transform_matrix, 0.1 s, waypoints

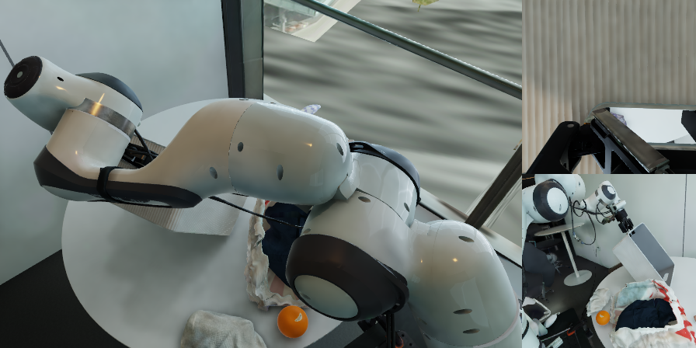R 680 274 349, 21 -34 -92, 85 53 -1, 71. Camera 60 336 969, 56 -33 -76, -51 -86 0
matrix: -0.491 0.846 0.207 0.680 0.774 0.533 -0.342 0.274 -0.399 -0.008 -0.917 0.349; gripper: 0.071

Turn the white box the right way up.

matrix: -0.425 0.848 0.318 0.636 0.683 0.531 -0.501 0.327 -0.594 0.004 -0.805 0.323; gripper: 0.088
